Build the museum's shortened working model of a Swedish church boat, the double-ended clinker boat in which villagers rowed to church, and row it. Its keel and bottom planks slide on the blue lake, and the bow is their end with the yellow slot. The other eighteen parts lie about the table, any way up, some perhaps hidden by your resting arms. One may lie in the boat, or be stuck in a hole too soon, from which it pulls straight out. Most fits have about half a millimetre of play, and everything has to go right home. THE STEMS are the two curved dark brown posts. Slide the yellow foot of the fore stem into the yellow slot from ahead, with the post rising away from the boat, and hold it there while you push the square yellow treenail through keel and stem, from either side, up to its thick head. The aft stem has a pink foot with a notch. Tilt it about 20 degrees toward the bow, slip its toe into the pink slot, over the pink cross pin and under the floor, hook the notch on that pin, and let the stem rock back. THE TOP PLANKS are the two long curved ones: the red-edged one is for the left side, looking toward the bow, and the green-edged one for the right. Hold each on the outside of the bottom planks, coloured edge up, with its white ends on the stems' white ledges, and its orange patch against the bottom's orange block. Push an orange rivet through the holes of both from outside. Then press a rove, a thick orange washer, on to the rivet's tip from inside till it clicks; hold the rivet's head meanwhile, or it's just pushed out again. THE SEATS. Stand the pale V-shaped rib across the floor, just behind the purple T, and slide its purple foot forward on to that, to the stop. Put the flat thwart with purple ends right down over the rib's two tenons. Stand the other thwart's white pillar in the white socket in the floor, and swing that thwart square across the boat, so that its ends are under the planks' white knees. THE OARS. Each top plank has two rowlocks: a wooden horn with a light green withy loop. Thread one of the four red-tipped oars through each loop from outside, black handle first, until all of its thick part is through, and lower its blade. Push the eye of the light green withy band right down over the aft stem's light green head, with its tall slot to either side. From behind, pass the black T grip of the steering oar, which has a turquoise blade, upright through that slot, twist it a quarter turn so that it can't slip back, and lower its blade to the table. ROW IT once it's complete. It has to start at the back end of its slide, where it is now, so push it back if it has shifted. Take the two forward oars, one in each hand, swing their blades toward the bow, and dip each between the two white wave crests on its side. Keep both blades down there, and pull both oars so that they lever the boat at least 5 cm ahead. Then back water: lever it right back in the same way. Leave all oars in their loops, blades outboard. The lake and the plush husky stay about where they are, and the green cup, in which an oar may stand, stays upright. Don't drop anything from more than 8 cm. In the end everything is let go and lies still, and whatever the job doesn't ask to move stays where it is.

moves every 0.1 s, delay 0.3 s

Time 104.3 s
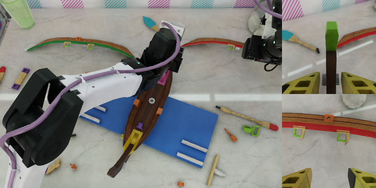C563 R588656362506588548598504479043 L524653369534553578591500460025

R513505513502506498500
R512502512502505498500
R512502511502505498500
R511504510502504498500
R511505508501504498500 L500502500
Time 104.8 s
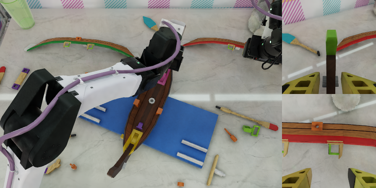C563 R593662367511588546596503472043 L524650369534551579592500460025

R509504507501503499500 L500502500
R506501505 L500502500
R503499503 L500502500
R501499501 L500502500
R500500500 L500503500
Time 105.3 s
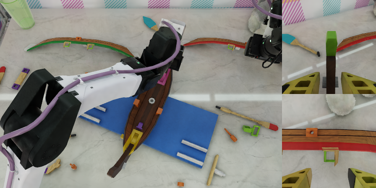C563 R595663369514587547595502469043 L525650369534551579592500460025

L500502500
L500502500
L500502500
L500502500
hold
L500502500
L500502500
L500502500
L500502500
L500502500
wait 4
R500505503499500500500
R501509506
R501511508499501499500
R502510508
R502505508
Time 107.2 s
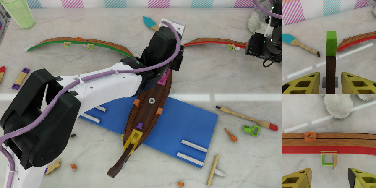C563 R596663370514587548595502468043 L525650369534551579592500461025

R502502508
R502503508
R502505508
R503507508
R503505506
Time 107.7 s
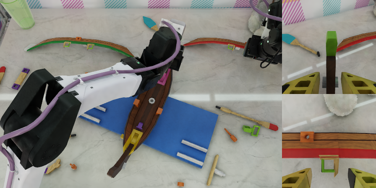C563 R596667371514588546595501468043 L525650369534551579592500461025

R502501505
R502499505
R502498504
R502498504
R502499504
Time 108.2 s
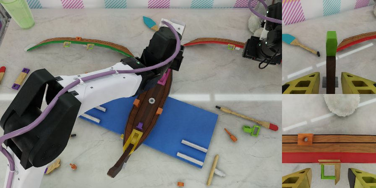C563 R596670372514588546595501468043 L525650369534551579592500461025

R502499503
R501499503
hold
hold
hold
hold
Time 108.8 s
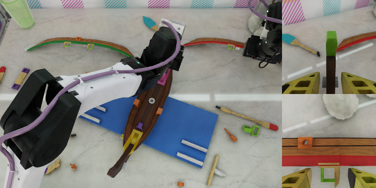C563 R597669373515587547595501468043 L525650369534551579592500461025

hold
R500500500499500501460
R500500500499500500460
R500501499499500500480
R499503496498500500480
R499502496498500500480
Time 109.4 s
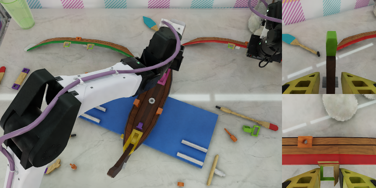C563 R597669373516587547595501468021 L525650369534551579592500461025

R499502496
R499501496
R499501497
R499501497
R499501497
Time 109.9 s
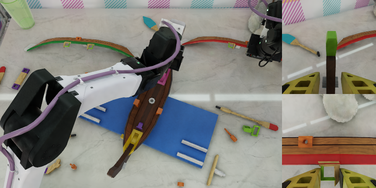C563 R597669373516587547595501467021 L525650369534551579592500461025

R500501497
R499501497
R499501497
R500501497
R500501497
R500501498
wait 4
R497491495498500503490 L495497492497506505500
R495483490496500505490 L489493484495512511500
R480471487496503516490 L475482474494520516510
R466460486499505526490 L463465465495526517510
R448450484500507533490 L450444464498529514506
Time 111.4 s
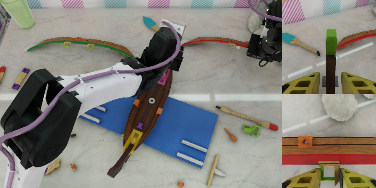C563 R597669372515588545594501467021 L525652368534553578591501459025

R433443483501509537490 L445434464501532512500
R423442482500510538490 L443441461501535511500
R414443481498509538490 L443453457500538510500
R412445480496509537490 L444463458501538508500
R413445479494510536490 L447467459503537505500
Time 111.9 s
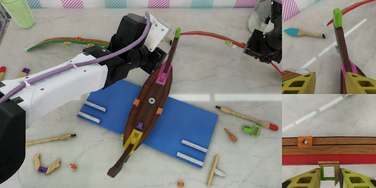C563 R586660365497593536588520456021 L508641359544564563575512435035

R415446478491511534490 L459474467505532502500
R415446477489510534490 L470478475507528500500
R415447476487510533490 L487487483506521499500
R416449475484509532490 L498492489504515499500
R417451474482509531490 L503492491503510498500
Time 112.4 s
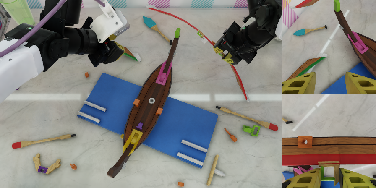C563 R555648357468591527570542442021 L484628353558566548549519415035

R418455475480508530490 L503493492502507498500
R421464474476507528490 L503493493501505498500
R423472474473506526490 L502494494501504499500
R427479476470504524490 L501494494500504499500
R431483476469503522490 L501494494500504499500
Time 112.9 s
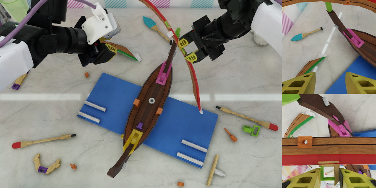C563 R525634348444582516549547427021 L482627352564564543538522410035

R440487480472501520490 L501494495500503499500
R449490481474500519490 L500494497
R465495488480499515490 L499494498
R477498494486499512490 L499493500
R485495497492498510490 L499493500
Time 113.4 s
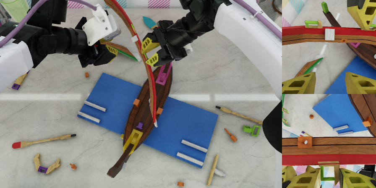C563 R502630342430572497537533413020 L483627351565564541536522409035

R489491497495498510490 L500493501
R490488497497498510490 L500494501
R490488497498497509490 L500495500
R491489498499497509490 L500496500
R491489498499497509490 L500496500
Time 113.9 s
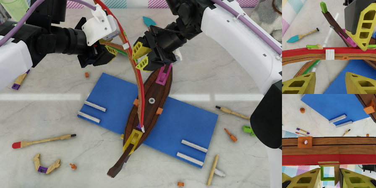C563 R496633339426566487533520408020 L482627350566564540535521409035

R492490499499498508490 L500496500
R493492499499498506490 L500496500
R495495501500499504490 L500497500
R496497502
R498499501
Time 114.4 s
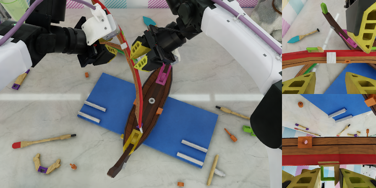C563 R495632338424563485534519408020 L482627350566564540535521409035

hold
hold
hold
hold
hold
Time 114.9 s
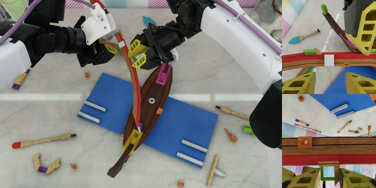C563 R493630338421560484534520408020 L482626350566563541535522409035

L505502504501500499500
L509504507502500499500
L511505510503499498500
L511507512502499498500
L511510510
L510516507
L510520507
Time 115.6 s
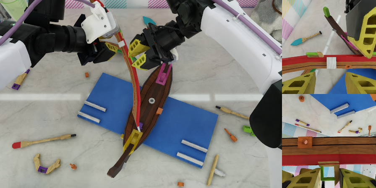C563 R493630339421560484534521408020 L483624351567561543535524410035

L510524507496499501500
L510528506495499502500
L507527506495499502500
L505523506496499502500
L504521506496498501500
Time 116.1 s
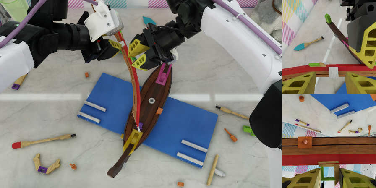C563 R493630339421560484534521408020 L485623352568559544535526410035

L503520506497498501500
L503520506497498502500
L503520505496498502500
L502519503496498502500
L501513502497499501500
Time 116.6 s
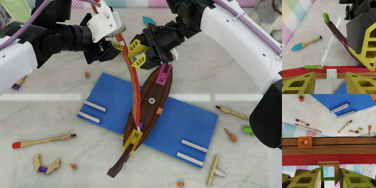C563 R493630338421560484534521408020 L487625353568559543535525410035

L500506500
L500504500
L499504499
L499504498
L500504498
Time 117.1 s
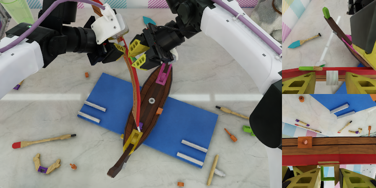C563 R493630339421560485534521408020 L487629354567561542536523409035

L500504498
L500502499
hold
hold
hold
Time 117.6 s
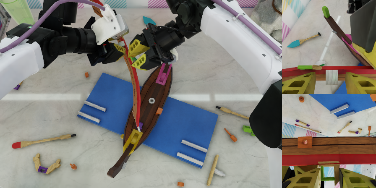C563 R493630339422560485534520408020 L487630354567562542536523409035

hold
L500500499500500500465
L500500500500500500465
L500500500500500500486
L500500500500500500488
L500500500500500500488
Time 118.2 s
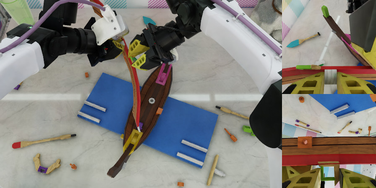C563 R493630339422560485534521408020 L487630354567562541536522409014

L499500500500500500488
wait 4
R500500500500500500515
R500500500500500500515
R500500500500500500513
hold
hold
hold
R506497500
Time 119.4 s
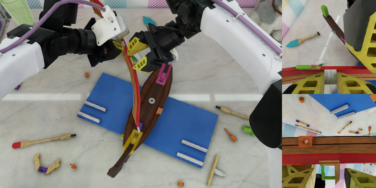C563 R493630339422560485534520408034 L487630354567562541536522409013

R511494499499499500500
R512494500
R513490500
R515485505
R516483508
R514484509502501502500
R510492507
R506497504
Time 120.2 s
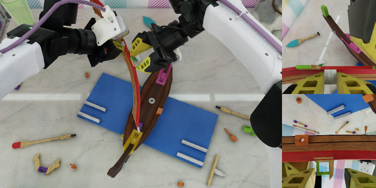C563 R496629338423561483535520408034 L487630353567562541535522409013

R504497503
R503497503
R503497504
R503497504
R503497504
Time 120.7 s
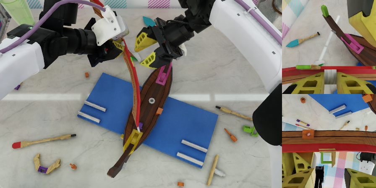C563 R498627339422561485535521408034 L487630353567562541535522409013

R502499503
hold
R499503500
R499502500
hold
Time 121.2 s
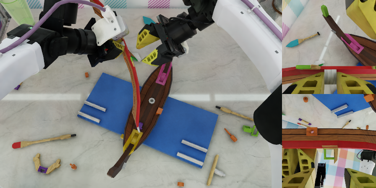C563 R499625340421560486534522409034 L487630353567562541535522409013

hold
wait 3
R503496503510497501500 L500501498499500501490
R506492507521494503500 L500503495498501501490
R517493503533491503500 L500497489495504503490
R529493498543490503500 L500490483492507504490
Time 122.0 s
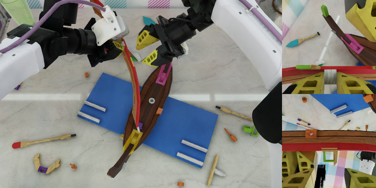C563 R499626340421560485534522409034 L487630353567562541535522409013

R542492490551488501500 L511477475491514505490
R547492489557487500500 L522470468491521506490
R551502486558486497500 L538481458490527506490
R552513485556485494500 L548495448488531506490
R554520483555484490500 L553514443487532505490
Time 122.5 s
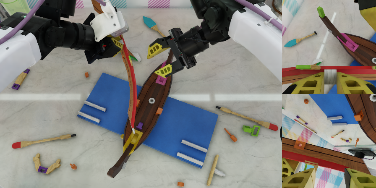C563 R509630334422562493544547423034 L488624351566566535529521407013

R554523483555484488500 L553523444487531505490
R555525480554483485500 L550533448488530503490
R555527479553482483500 L549536452489529502490
R555529480552481480500 L540541460490525501490
R555532479551480478500 L533542467491522500490
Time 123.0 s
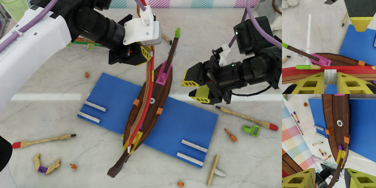C563 R528637322425565510557572461034 L506621338569572509497516401013

R553534479549479475500 L521537475492516500490
R553535479548479473500 L513533481493512499490
R551536482546479470500 L507524485494508499490
R550538484544480468500 L504520487493506499490
R544536489539482467500 L503516488494505500490
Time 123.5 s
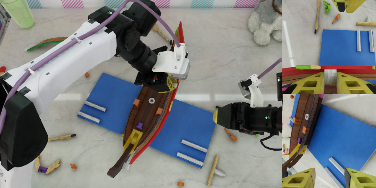C563 R551652306434569532575565515034 L522639326564575482466506406014

R540535493535484467500 L503513488494504500490
R531529500528488470500 L502509489494503499490
R524524505523491474500 L502507489494503499490
R513517506517494480500 L502507489494503499490
R508513506512496485500 L502507489494503499490
